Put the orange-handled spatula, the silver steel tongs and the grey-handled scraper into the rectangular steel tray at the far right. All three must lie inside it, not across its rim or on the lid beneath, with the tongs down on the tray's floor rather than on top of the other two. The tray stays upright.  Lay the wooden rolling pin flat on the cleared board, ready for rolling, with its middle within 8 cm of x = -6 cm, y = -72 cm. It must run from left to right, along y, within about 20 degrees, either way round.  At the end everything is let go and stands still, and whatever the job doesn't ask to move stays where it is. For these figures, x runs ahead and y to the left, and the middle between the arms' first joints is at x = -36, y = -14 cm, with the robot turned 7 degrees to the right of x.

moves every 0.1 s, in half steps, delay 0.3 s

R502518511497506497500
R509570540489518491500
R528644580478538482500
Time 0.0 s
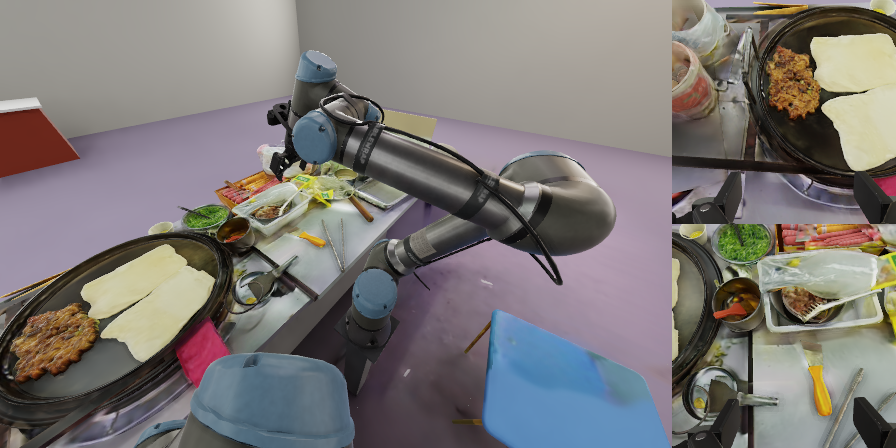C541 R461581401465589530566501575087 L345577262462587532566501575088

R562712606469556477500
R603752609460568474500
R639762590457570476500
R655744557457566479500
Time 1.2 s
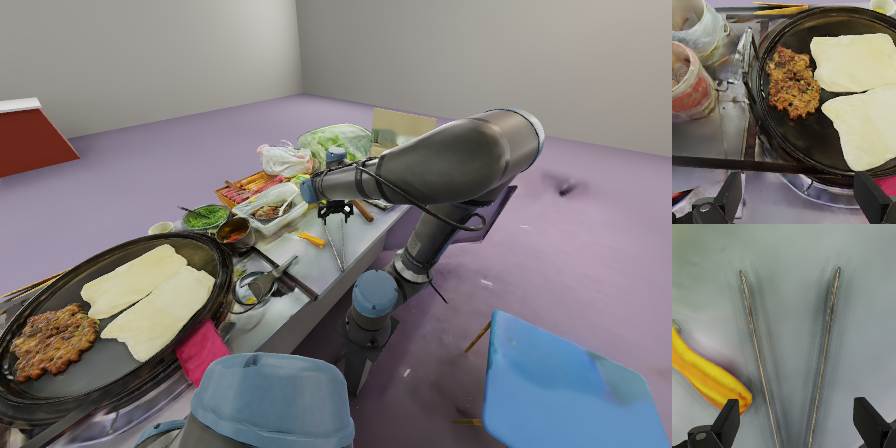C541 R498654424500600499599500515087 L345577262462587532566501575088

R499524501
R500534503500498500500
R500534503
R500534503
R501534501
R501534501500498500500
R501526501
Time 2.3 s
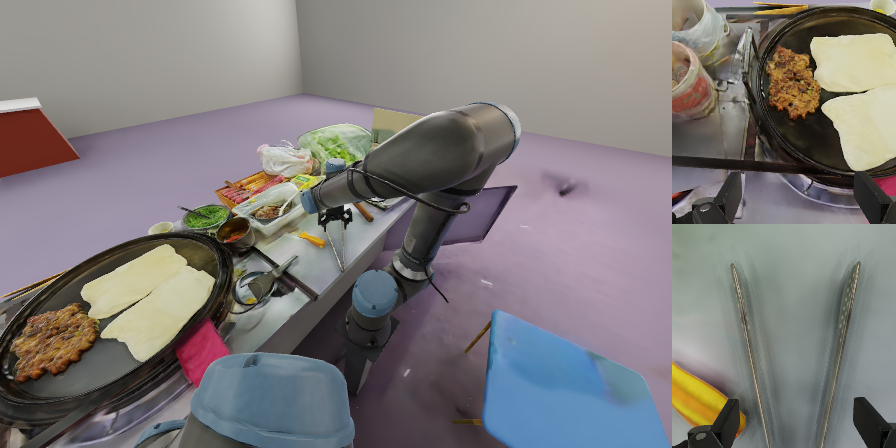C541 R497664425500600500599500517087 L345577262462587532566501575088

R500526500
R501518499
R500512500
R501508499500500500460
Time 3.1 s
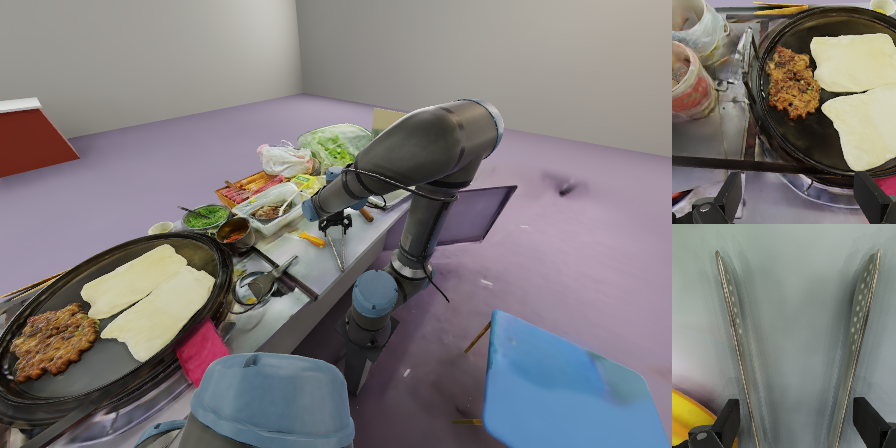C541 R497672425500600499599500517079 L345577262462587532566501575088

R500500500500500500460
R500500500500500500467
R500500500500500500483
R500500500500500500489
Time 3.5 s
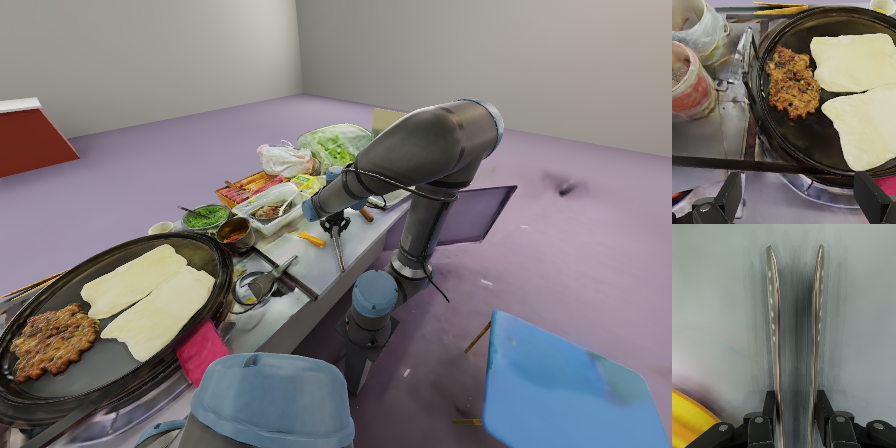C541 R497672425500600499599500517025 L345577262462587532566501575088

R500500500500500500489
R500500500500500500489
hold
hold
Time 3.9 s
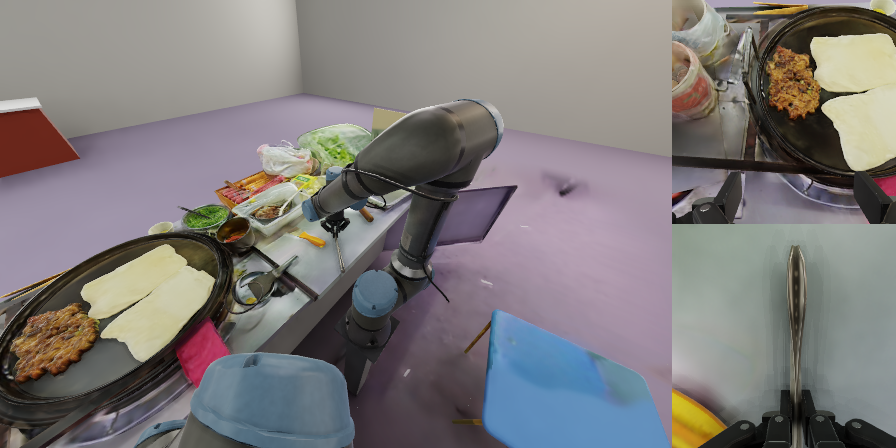C541 R497672425500600499599500517011 L345577262462587532566501575088

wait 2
R501470501
R505440503
R512398513
R521382521
R535374536
R546380542
R534426532
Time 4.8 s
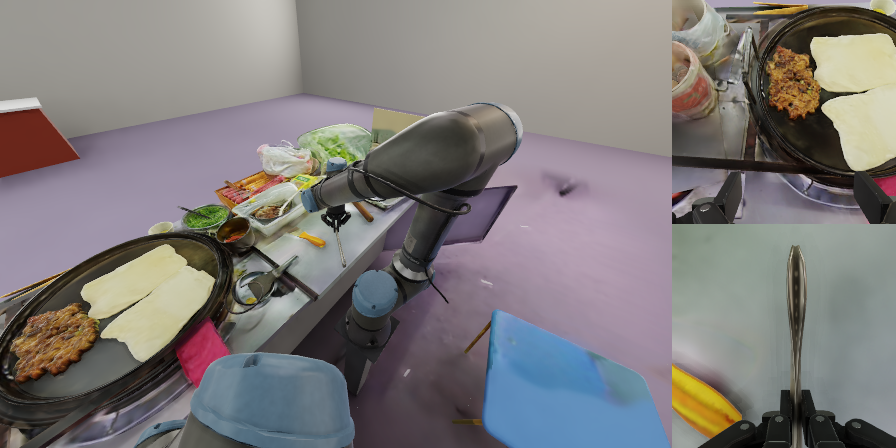C541 R498664425500600499599500517011 L345577262462587532566501575088

R515466514
hold
hold
hold
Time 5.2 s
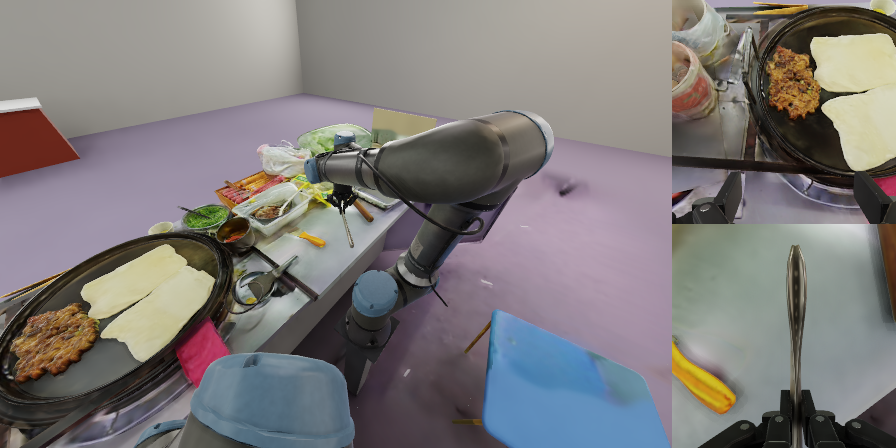C541 R505643432500600499599500517011 L345577262462587532566501575088

R500498506
R500492521500504500490
R499482544500510500490
R500474569500516500490
R502470592500520500490
R509468612500524500490
R517468630500530500490
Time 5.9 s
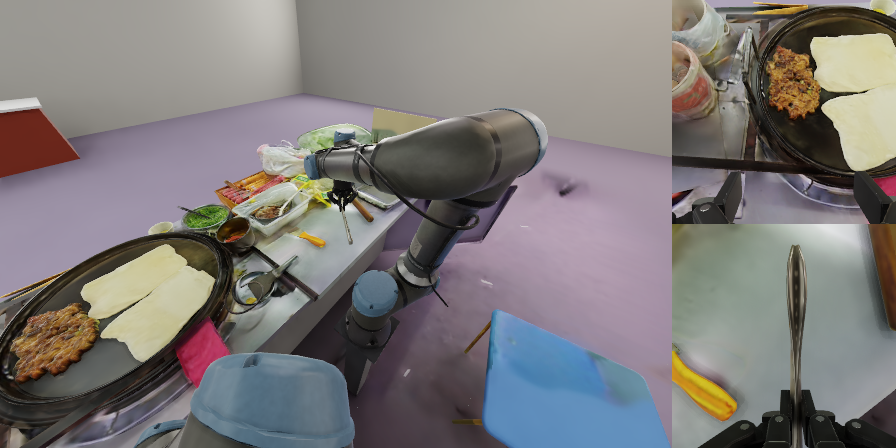C541 R505641437500600500599500513011 L345577262462587532566501575088

R526470643500532500490
R537476655500536500490
R550484664500536500490
R565492669500540500490
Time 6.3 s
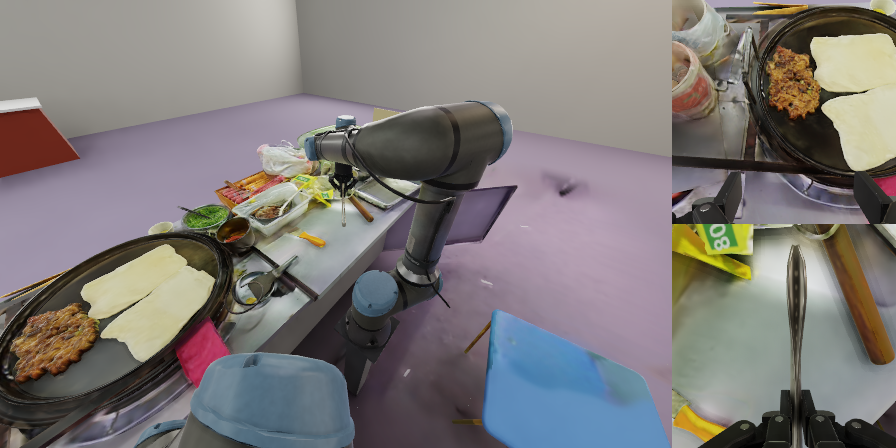C541 R506635454500600500600500500011 L345577262462587532566501575088

R581502669500540500490
R594512663500540500490
R607522656500540500490
R619534646497540500490
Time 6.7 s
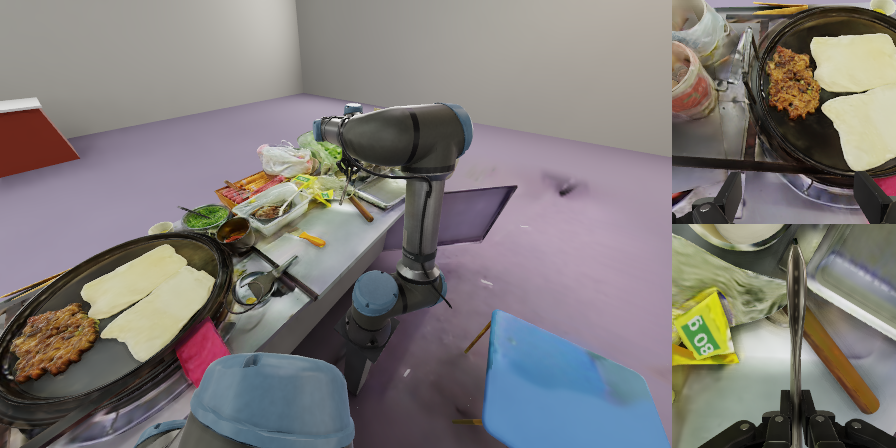C541 R516631487500600500597500474011 L345577262462587532566501575088

R628542632497540500490
R632550612499538501490
R633554595500538500490
R632556578500534500490
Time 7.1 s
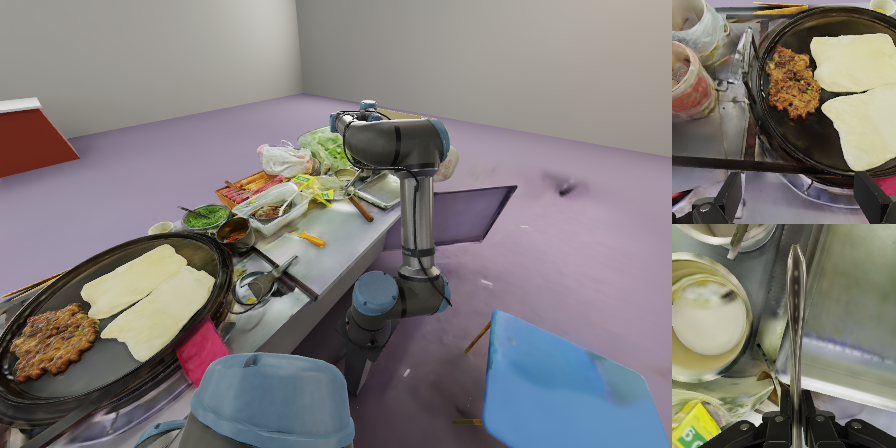C541 R535635515500600500587500451011 L345577262462587532566501575088

R624558564499532499490
R615556548500528500490
R600550537500524500490
R584542525499518501490
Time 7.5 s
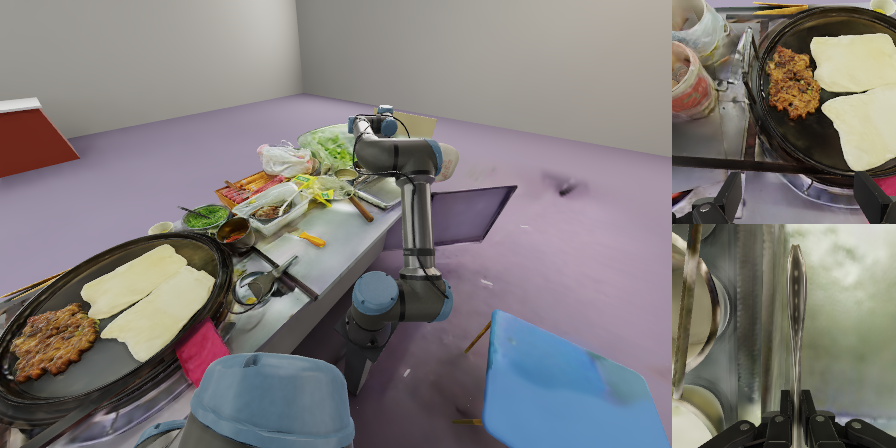C541 R556643530500600500576500434011 L345577262462587532566501575088

R561534515499514501490
R538524506499510501490
R517512501
R505506503
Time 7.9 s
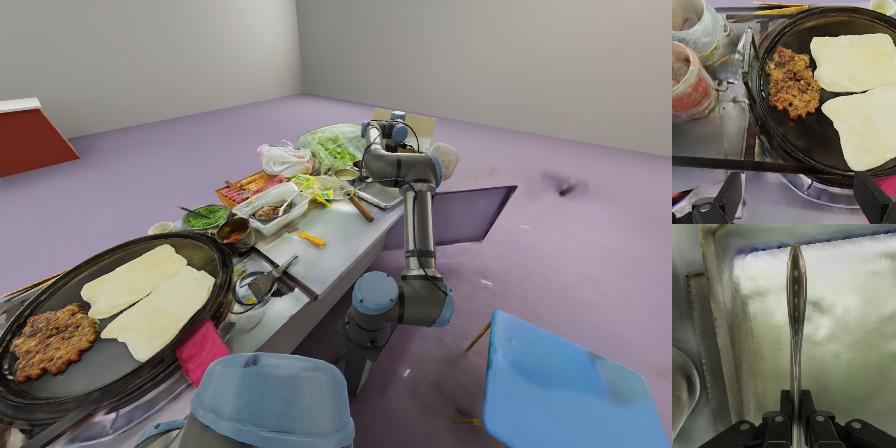C541 R576652538500600500564500423011 L345577262462587532566501575088

R501504499
hold
hold
R501496501
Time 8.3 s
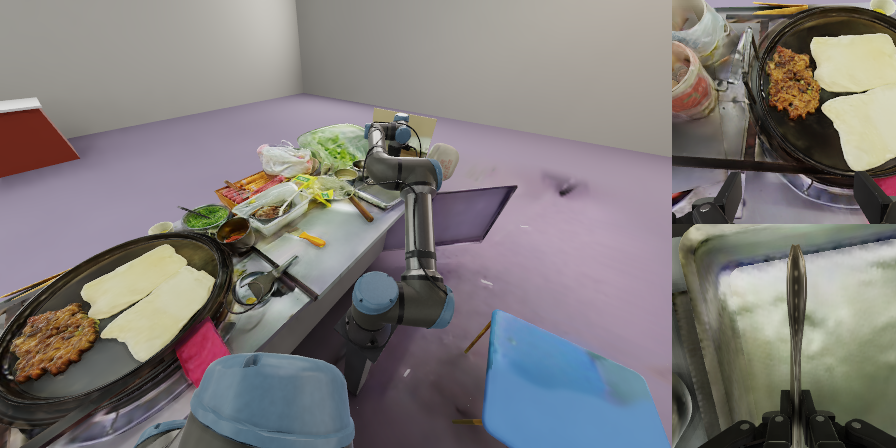C541 R579654539500600500561500421011 L345577262462587532566501575088

R501496501
hold
hold
hold
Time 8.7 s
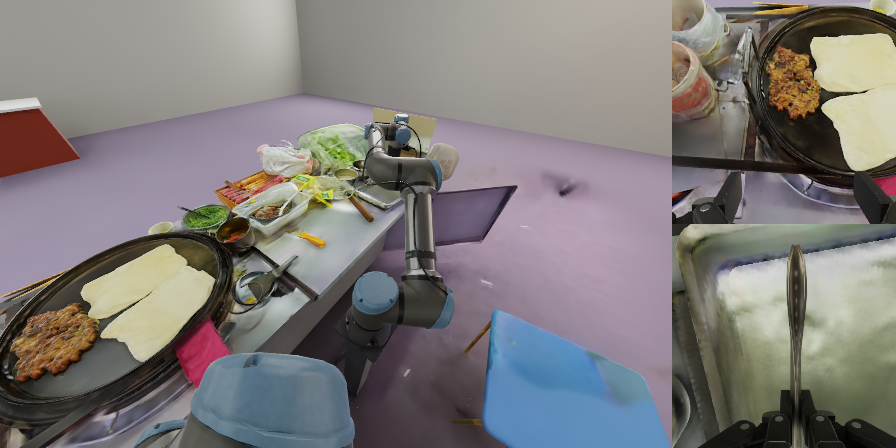C541 R579654539500600500561500421011 L345577262462587532566501575088

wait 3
R499514499500498500490
R497526500
R496526501
R496518504
R496522501
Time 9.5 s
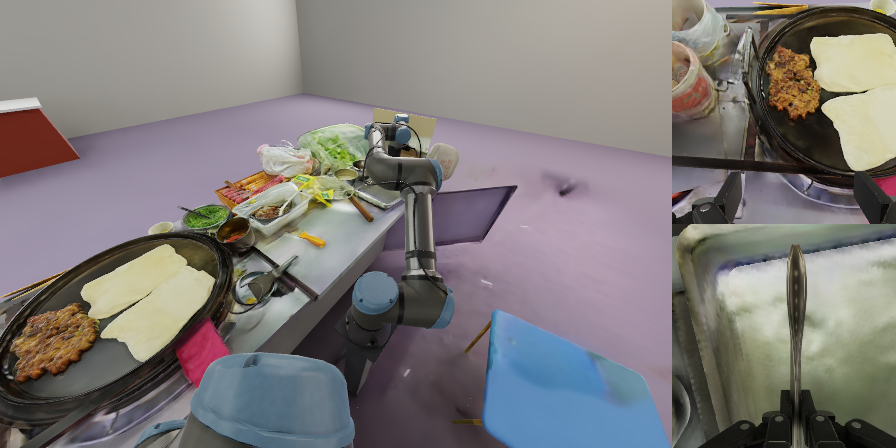C541 R579656539500600499562500421011 L345577262462587532566501575088

R497526503
R497524503
R498526504
R499526501
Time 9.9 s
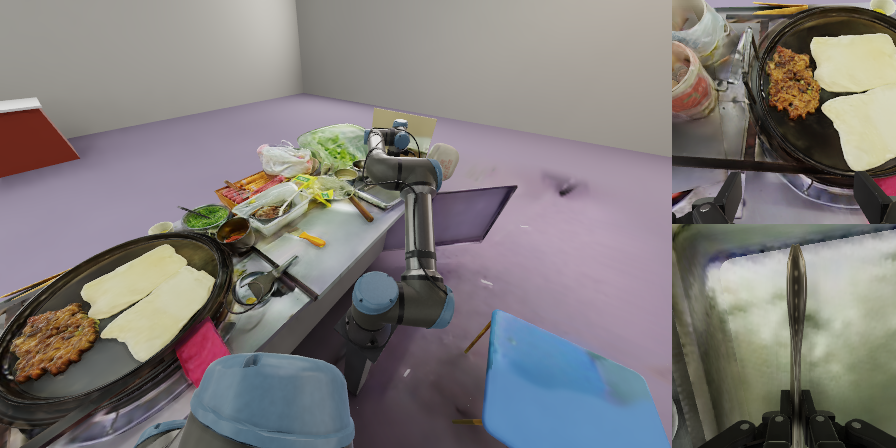C541 R579661538500600499562499421011 L345577262462587532566501575088

R497520503
R497516500
R499510501500498500540
R499504501500498500540
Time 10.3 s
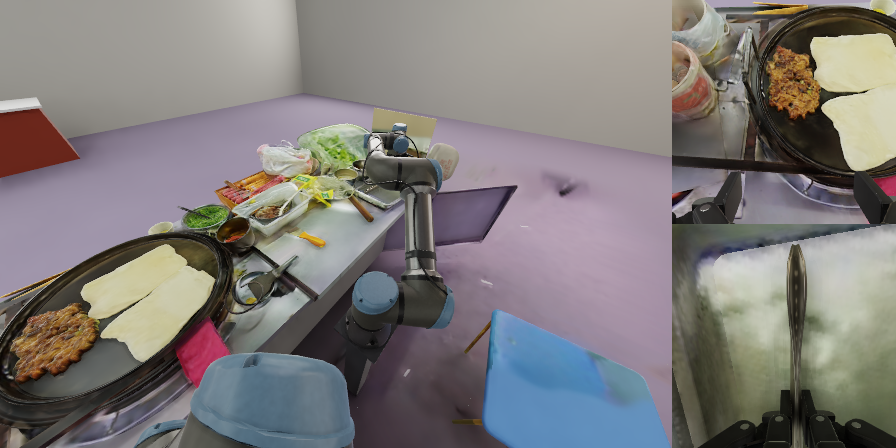C541 R579665539500600500562500421011 L345577262462587532566501575088

R497498503501498499540
R499500501500500500540
R499498501501500499540
R498490504501500499534
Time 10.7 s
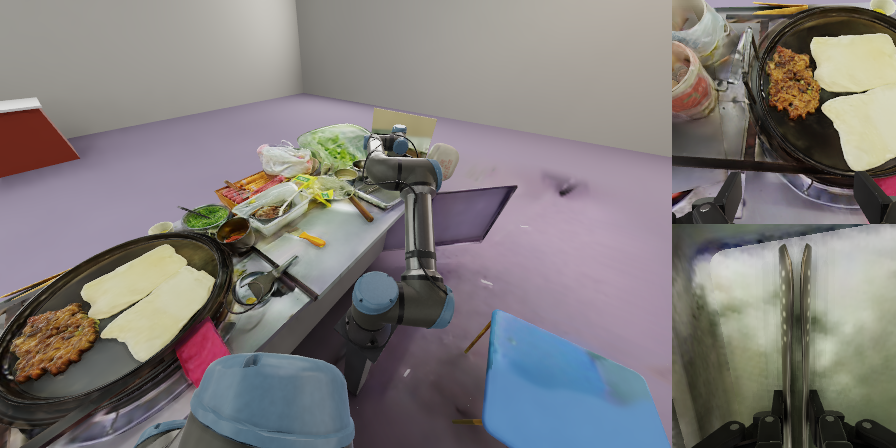C541 R579667539500600500562500422022 L345577262462587532566501575088

R499502499500500500521
R499496501500500500508
hold
hold
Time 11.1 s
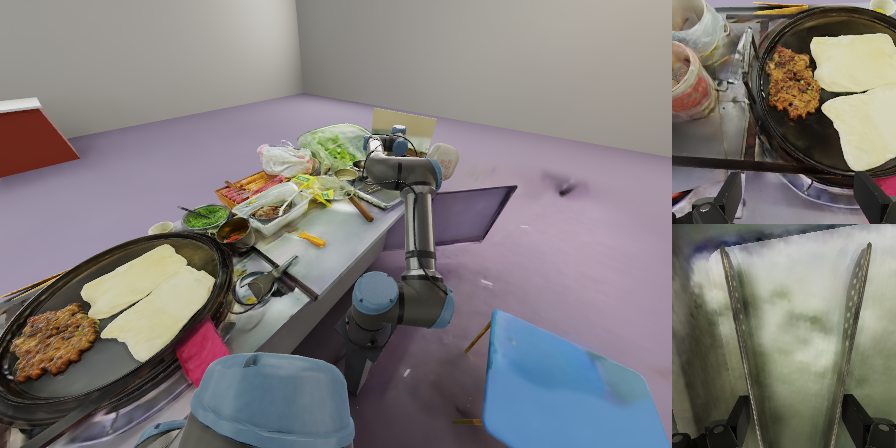C541 R579668539500600500562500422077 L345577262462587532566501575088

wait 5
R499466496
R497432494
R494400481500500500478
R490394477503500500478
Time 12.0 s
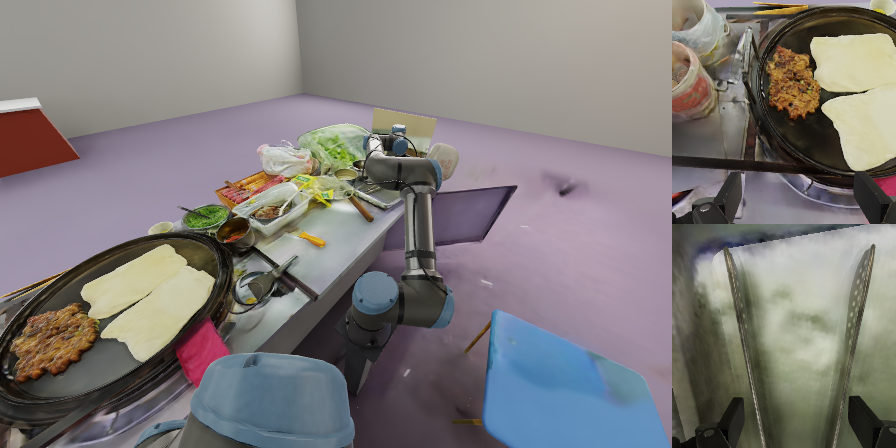C541 R578667539500600500562500422082 L345577262462587532566501575088

R485400460503500500479
R480406454500500500494
R478412442
R475416439
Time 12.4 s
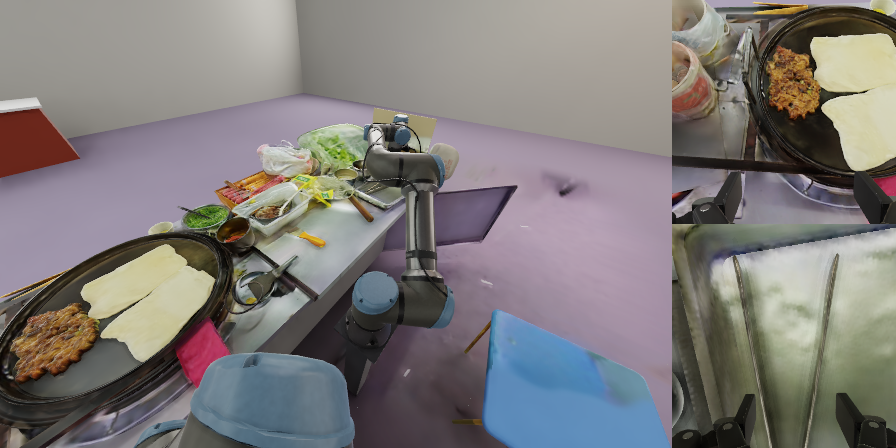C541 R578652535500600500562500422062 L345577262462587532566501575088

R484446458
R491472484
R499494501
R499496501
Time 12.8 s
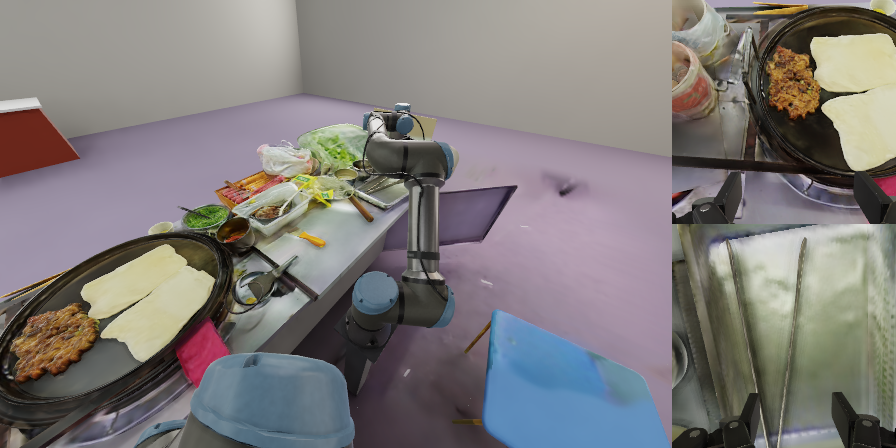C541 R574638525500600499562499422060 L345577262462587532566501575088

R499496501
R499496501
hold
hold
hold
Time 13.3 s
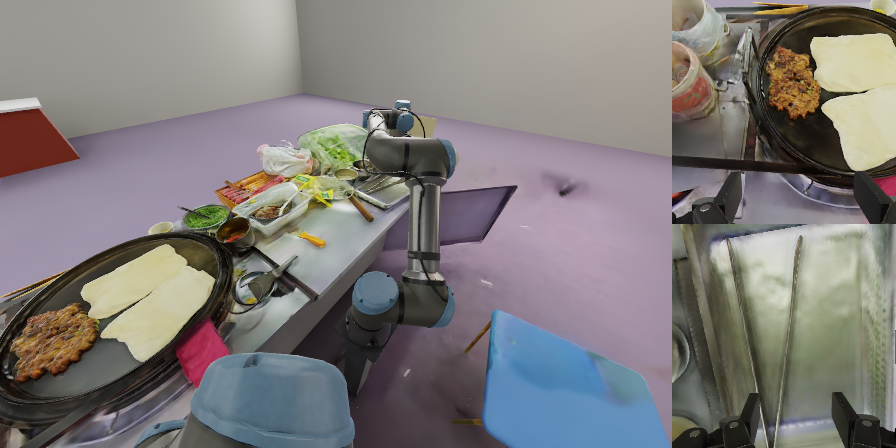C541 R574636524500600499562499422060 L345577262462587532566501575088

R489498499
R453498499
R401496494499498499500
R348490486
R303488472499498496500
R266488451500498494500
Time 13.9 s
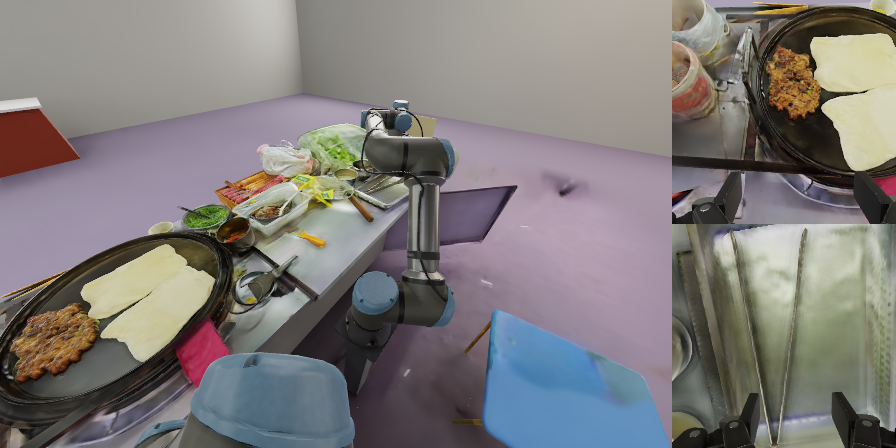C541 R569636524500600499562499422060 L345577262462587532566501575088

R238490426499498493500
R226494394499496493500
R222498362500496492500
R323500401500498494500
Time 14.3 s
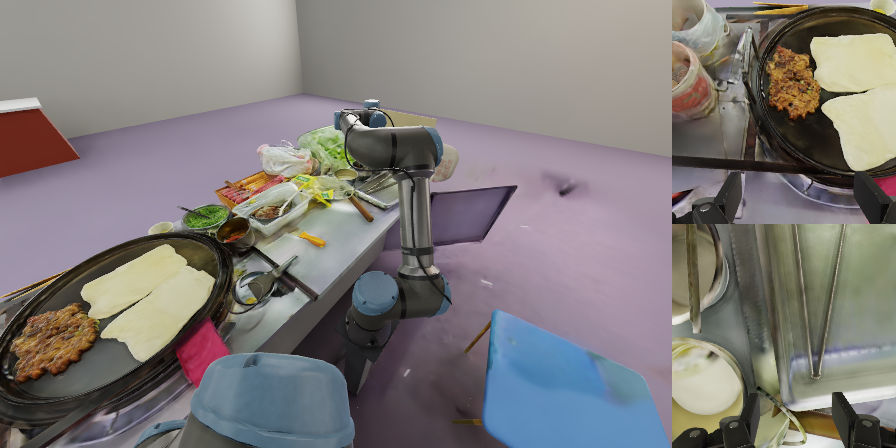C541 R533635518503600498563497423060 L345577262462587532566501575088

R331502380503498495500
R326510347503498495500
R345510359503496495500
R364512348503498495500
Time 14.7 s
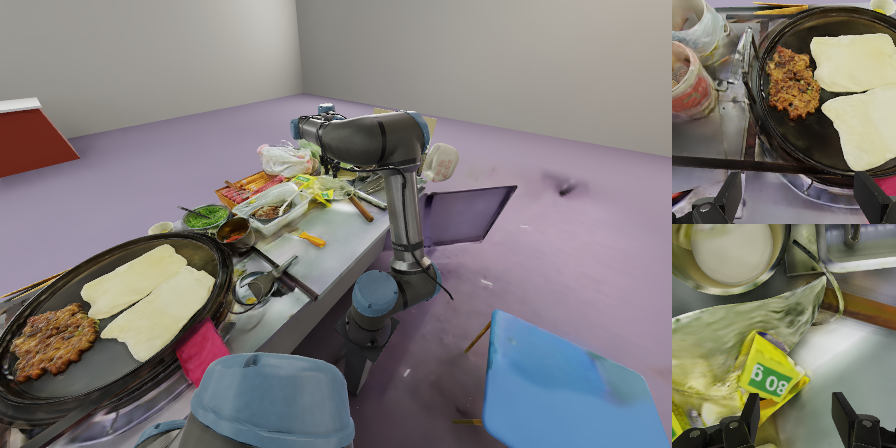C541 R490635498507600498564493424060 L345577262462587532566501575088

R373520321506498495500
R386518336504498496500
R414520338506498497500
R428530320506498495500
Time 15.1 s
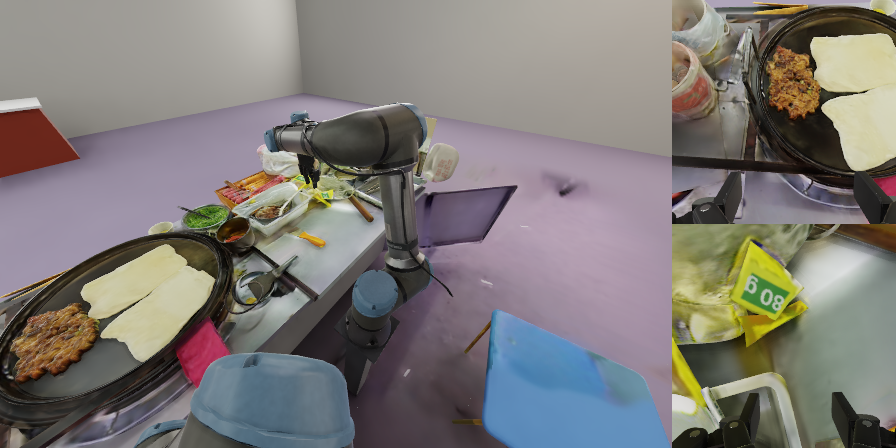C541 R463637471511599500565492425060 L345577262462587532566501575088

R421544252509496495500
R455546272510496496500
R482550291510496499500
R505550319510496499500
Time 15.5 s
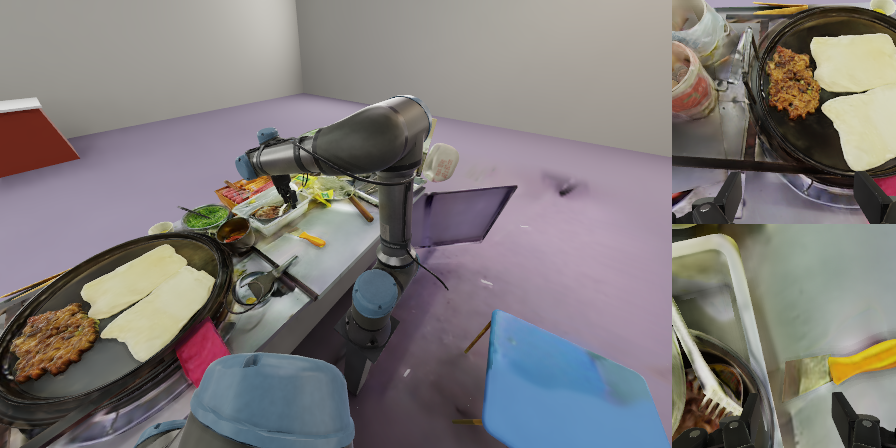C541 R445643437514599503566493426060 L345577262462587532566501575088

R519548347510496499500
R527544377508496500500
R527538407507498502500
R522528435
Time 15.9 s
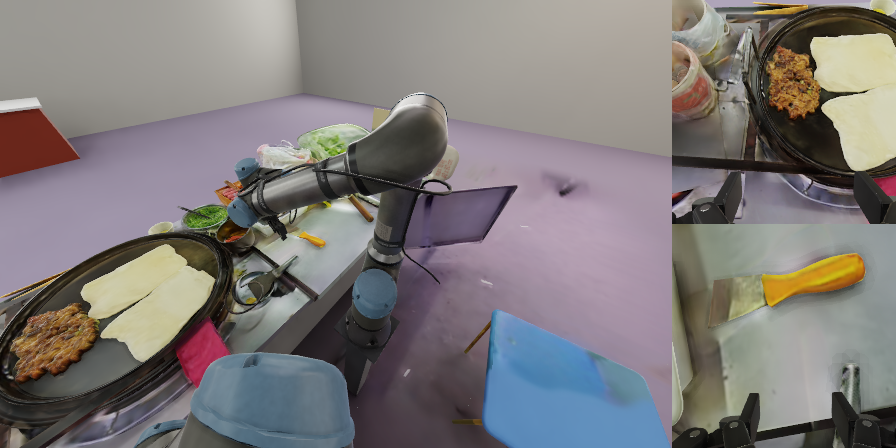C541 R442652400516598510568496427060 L345577262462587532566501575088

R514516461
R507506483
R503502495
hold
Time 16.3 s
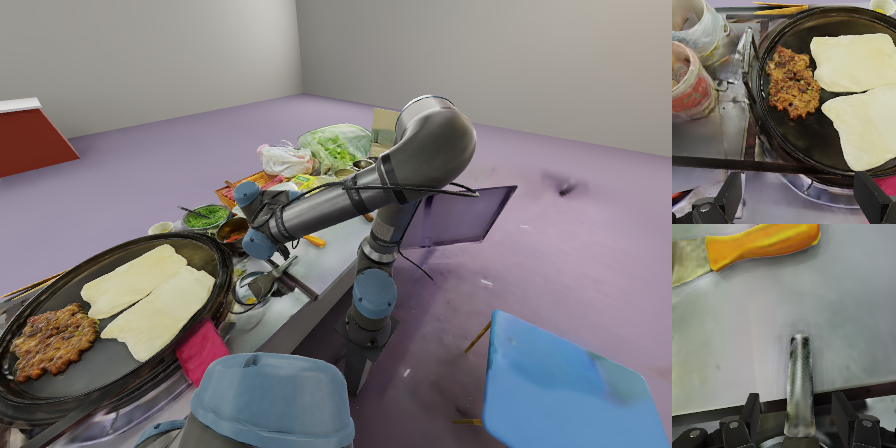C541 R447658384515598514569500428060 L345577262462587532566501575088

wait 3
R501512501
R501524501
R503534503
R504534502
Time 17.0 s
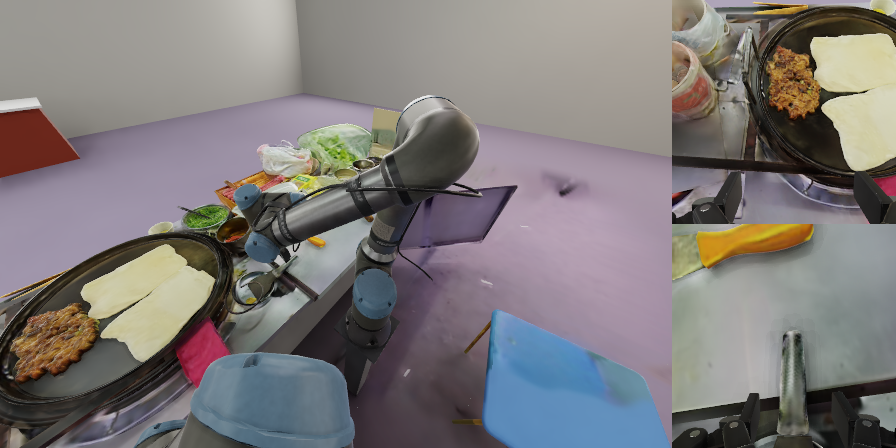C541 R447658383515598514569500428060 L345577262462587532566501575088

R504532502
R503532500
R501532501
R501534501
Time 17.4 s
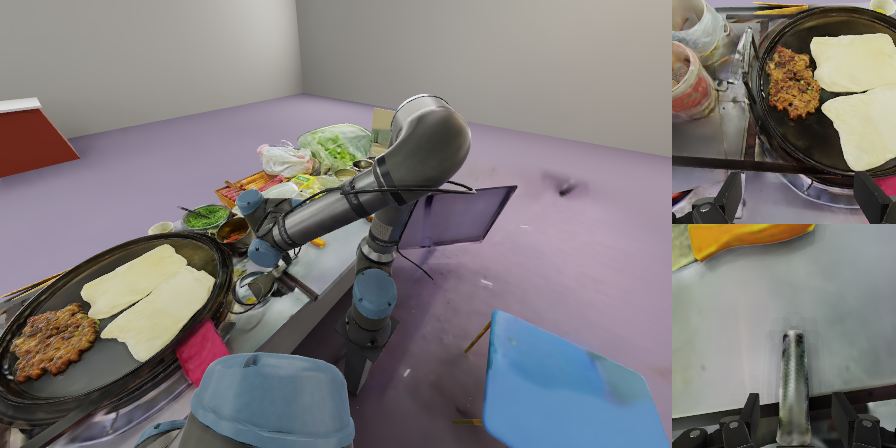C541 R448664383515598514569500428060 L345577262462587532566501575088

R501534501
R501528501
R501518501
R501512501
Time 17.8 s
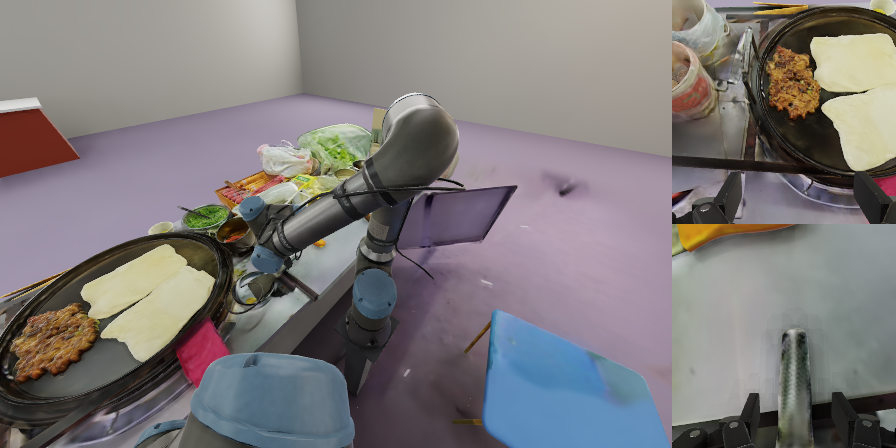C541 R448668383514598514569500428060 L345577262462587532566501575088

R501508501501500499460
R501506501501500499460
R500502500501500499460
R501502499500500500460
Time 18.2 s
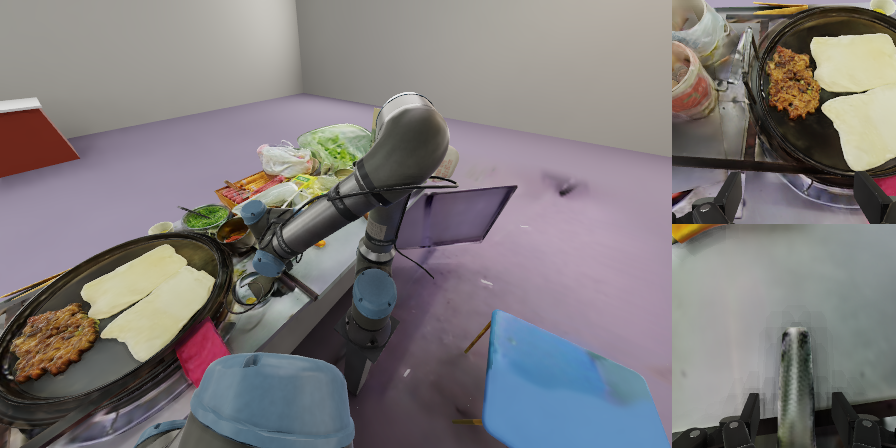C541 R448672383515598514569500428060 L345577262462587532566501575088

R501502499500500500469
R503502500500500500469
R501500501499500499469
hold
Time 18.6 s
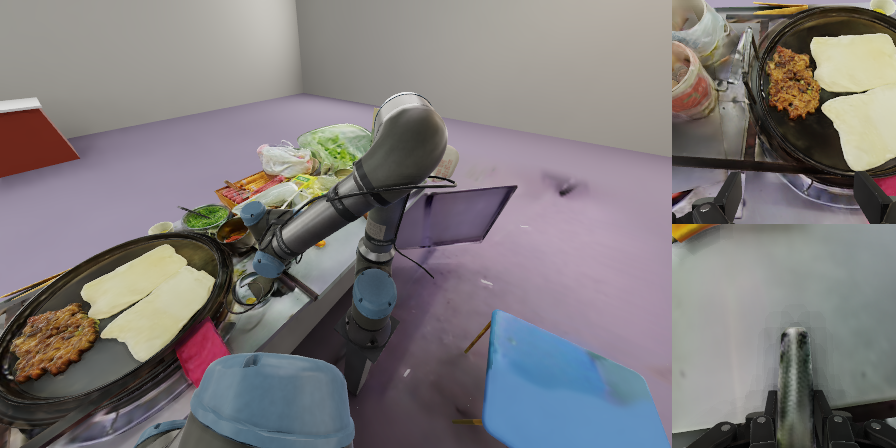C541 R448673383515598514569500428031 L345577262462587532566501575088

hold
hold
hold
R509490508
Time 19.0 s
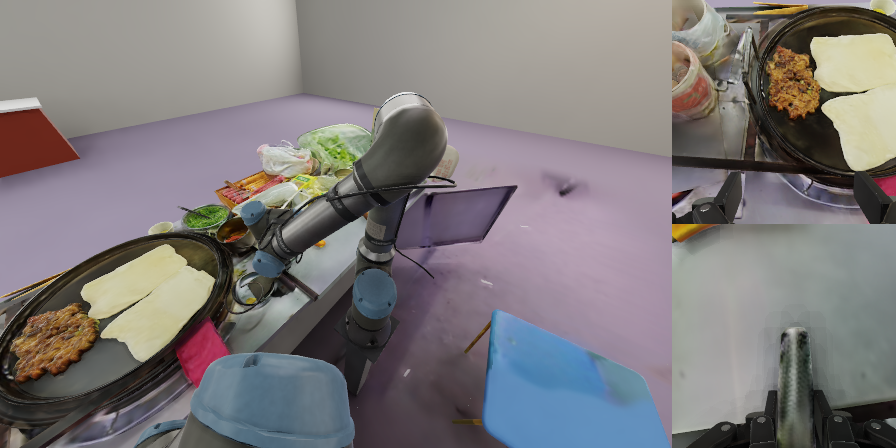C541 R448673383515598514569500428031 L345577262462587532566501575088

R517480517
R532458530
R537444539
R549416540
R555400534
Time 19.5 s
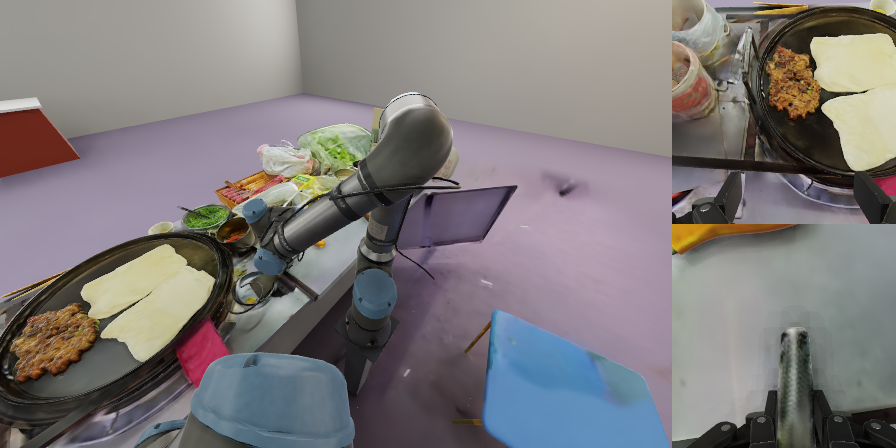C541 R450671385516598514569499428031 L345577262462587532566501575088

R559386527
R559386527
R559386527
R559386527
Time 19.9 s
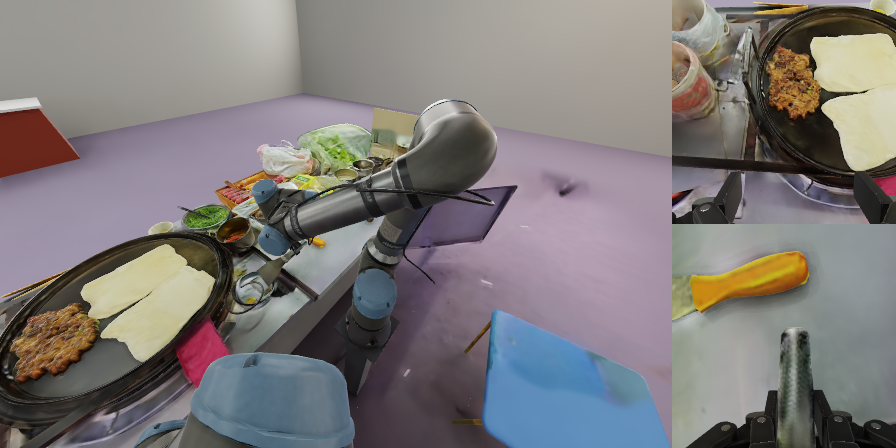C541 R459656391516598514569499428031 L345577262462587532566501575088

R537428518
R515468508
hold
hold
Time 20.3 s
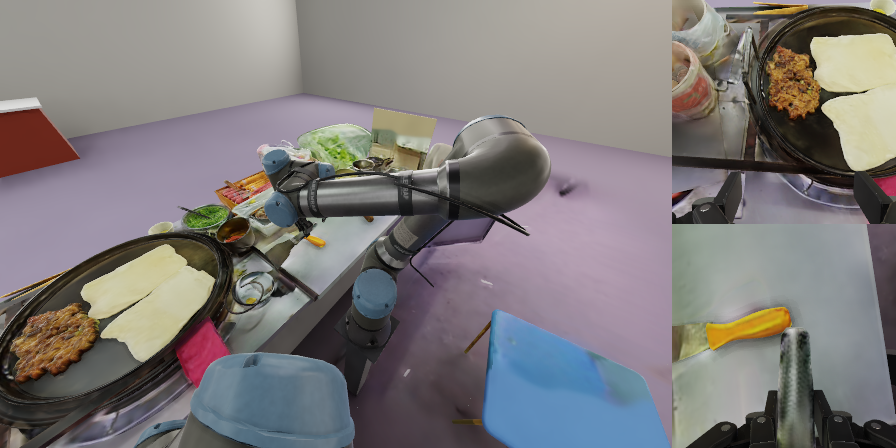C541 R470637396515598514569499428031 L345577262462587532566501575088

hold
R497496505
R493486522
R487474549497502500490
R484464578494502500490
R485462610490504501490
R492462641490504501490
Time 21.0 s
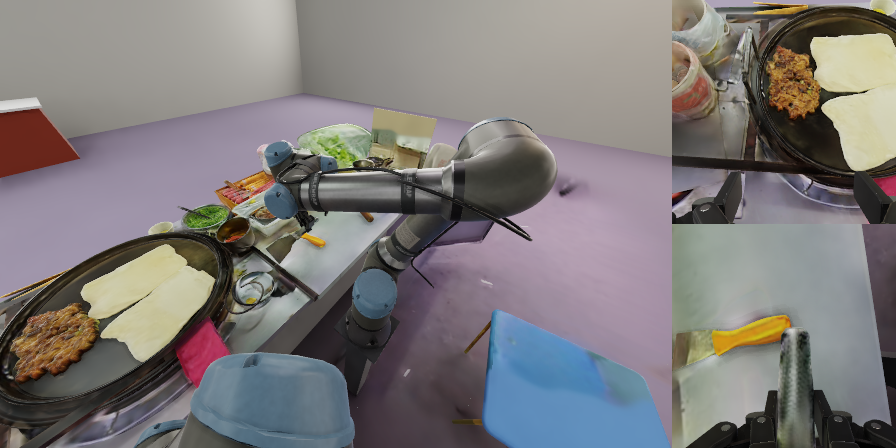C541 R470634398515598514569499428031 L345577262462587532566501575088

R506466675489506502490
R527474704489506502490
R559486729487506506490
R597502746488506508490
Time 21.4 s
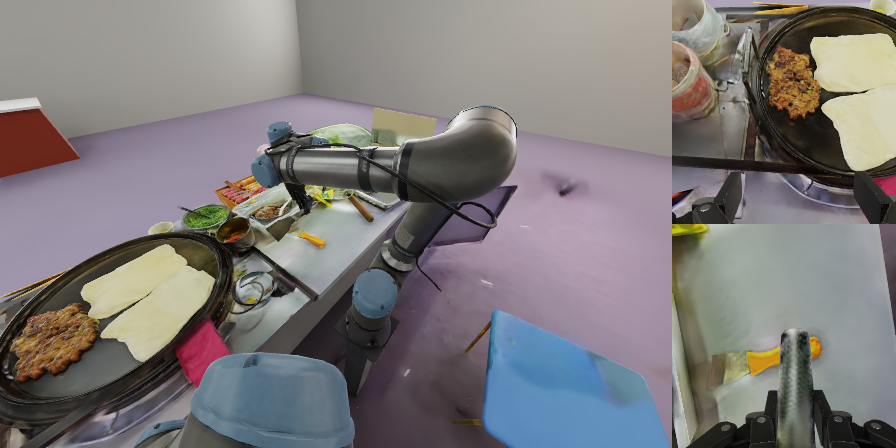C541 R468627419515599508568496426031 L345577262462587532566501575088

R640520753490506509490
R680538750492506509490
R630532658495504507490
R652540643495504507490
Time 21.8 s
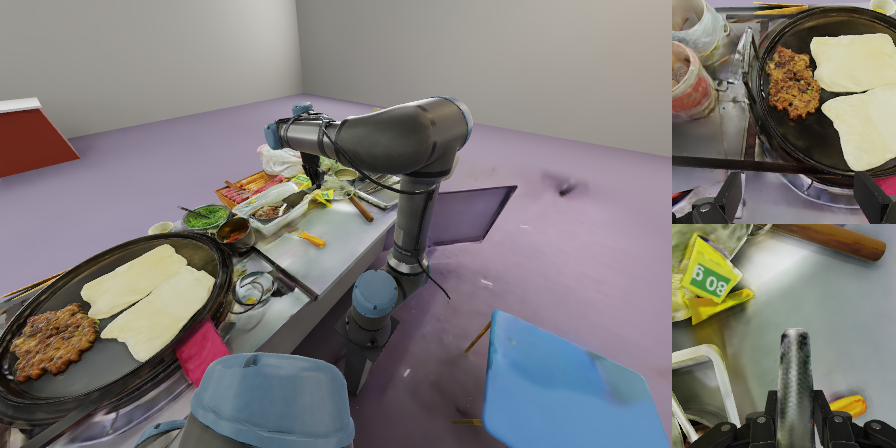C541 R480625461511599501565493424031 L345577262462587532566501575088

R689554642497504508490
R674548626498504507490
R681556598498504507490
R700562586500504508490
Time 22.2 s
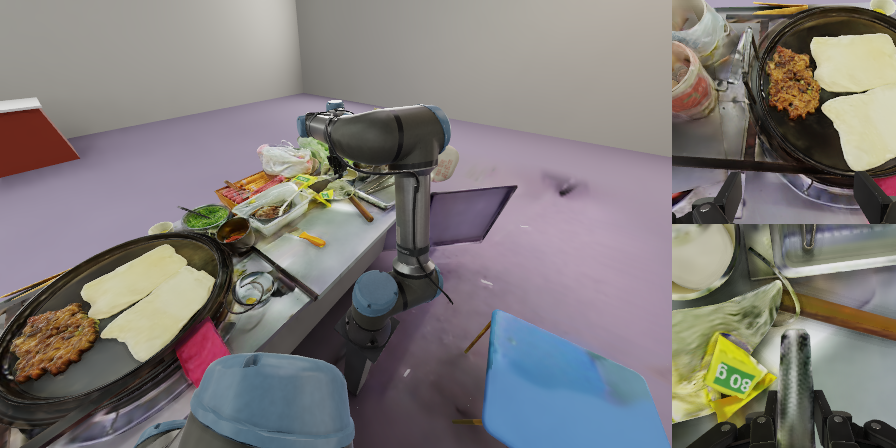C541 R507631493506600497563494423031 L345577262462587532566501575088

R684554580500504506490
R670556552500502506490
R669556539501502504490
R716570541503504506490
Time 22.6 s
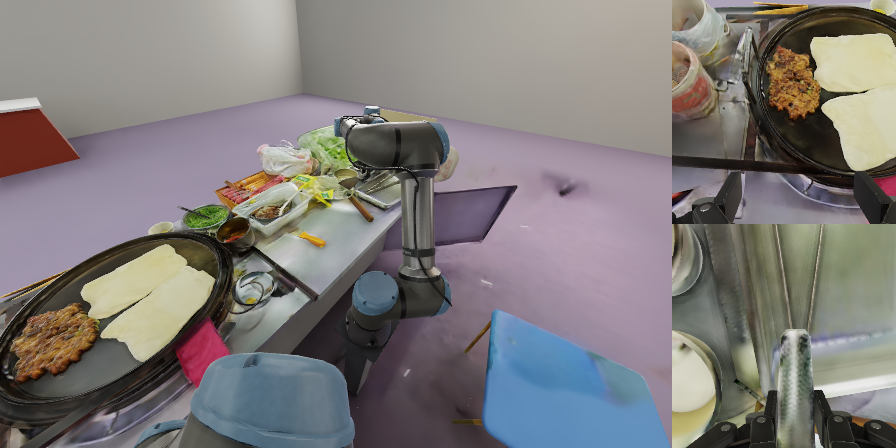C541 R539640512502600496562496421031 L345577262462587532566501575088

R662556519501504504490
R600534510
R544516504
R510506499
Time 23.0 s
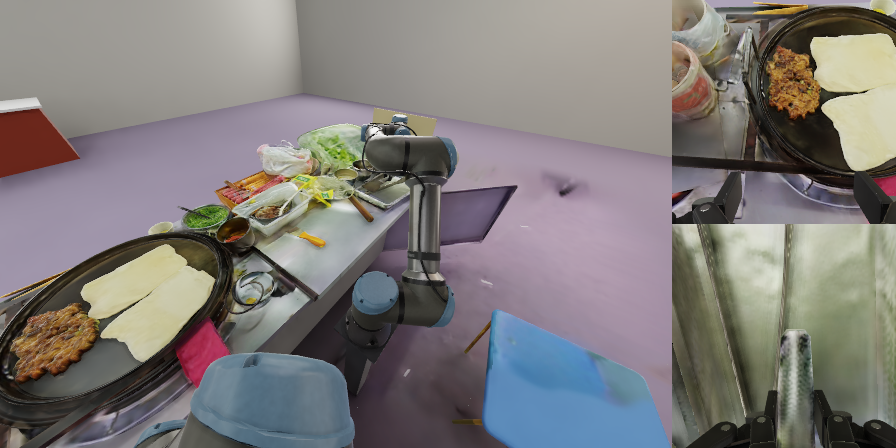C541 R572651520499600497560498420031 L345577262462587532566501575088

hold
hold
hold
hold
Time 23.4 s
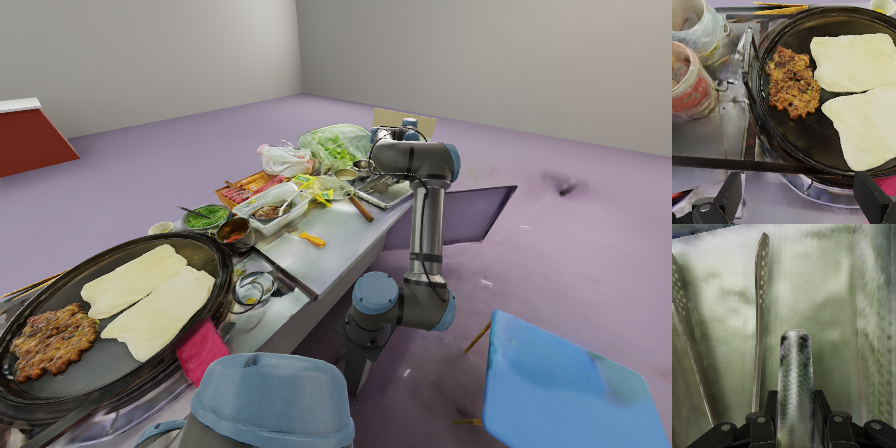C541 R584655522498600498560499420031 L345577262462587532566501575088

R500514500
R500526500
R500534500
R500534500
R500534500
R500536500
R500536500
R500536500
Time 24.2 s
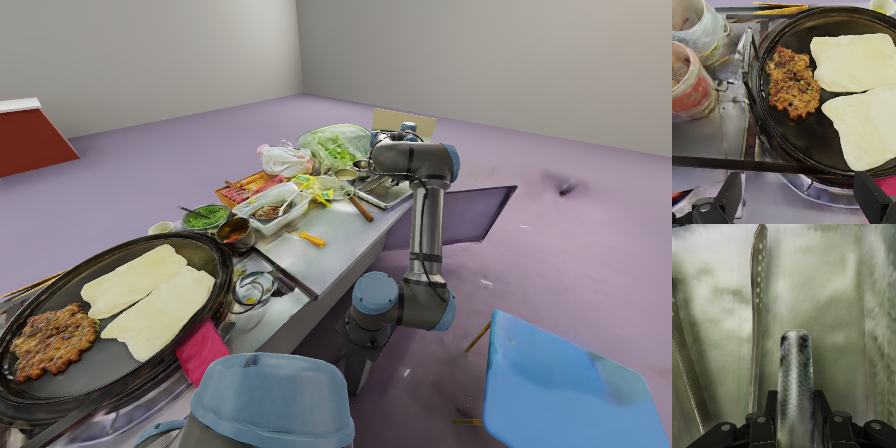C541 R584660521498600498560499420031 L345577262462587532566501575088

R500530500
R500522500
R500518500
R500512500501500501514
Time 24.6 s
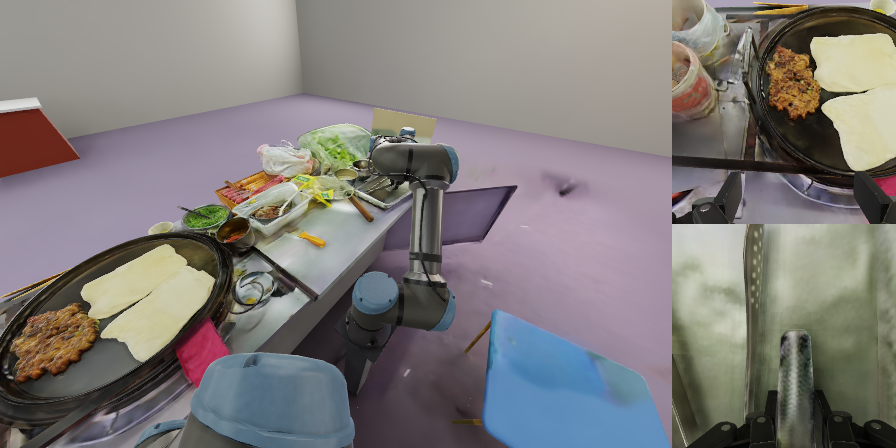C541 R584666522498600498560499420031 L345577262462587532566501575088

R501508499501500501509
R501502499500500500509
R500498500500500500505
hold
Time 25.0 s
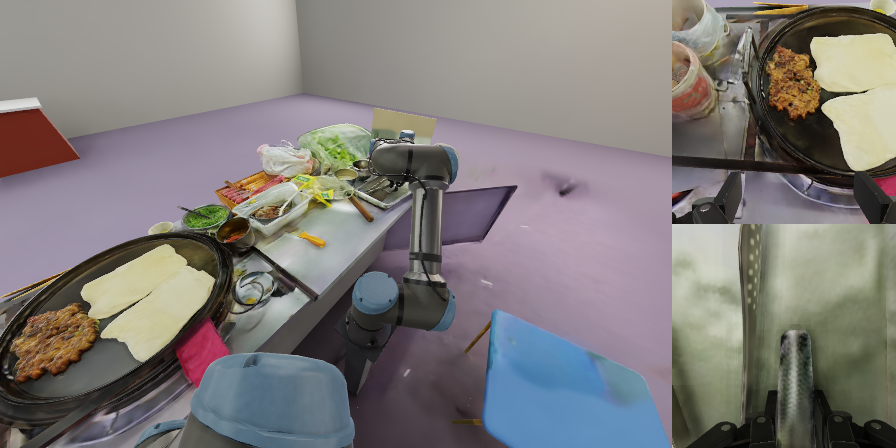C541 R584669522497600498560500420033 L345577262462587532566501575088

hold
hold
hold
hold
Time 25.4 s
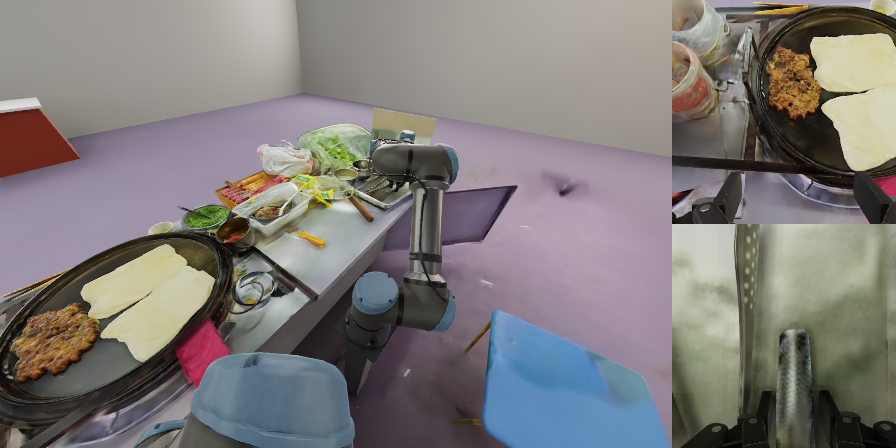C541 R584669521497600498560500420040 L345577262462587532566501575088

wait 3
R496464496
R492430491
R484414482500500500528
R480426478500500500528
R473438470500500500527
R472442466500500500514
